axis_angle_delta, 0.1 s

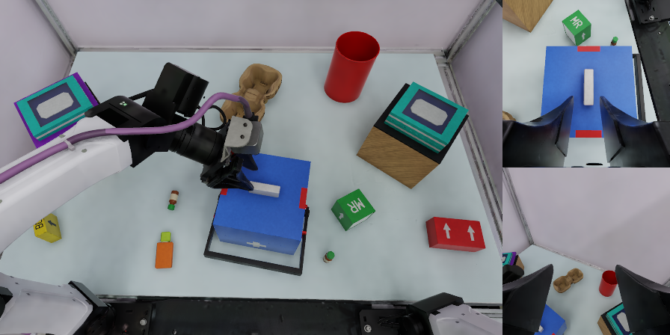R 273 -197 595, 90 41 12, 41 -91 6, 88. L 245 12 192, -13 -85 -51, -99 15 0, 36. Camera 0 -2 707, 45 2 -89, 2 -100 -1

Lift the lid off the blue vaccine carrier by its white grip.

right position: 0.0 0.0 0.0
left position: -0.2 0.0 0.1; rotation: -0.74 0.26 -0.61 0.4; gripper: 3.6
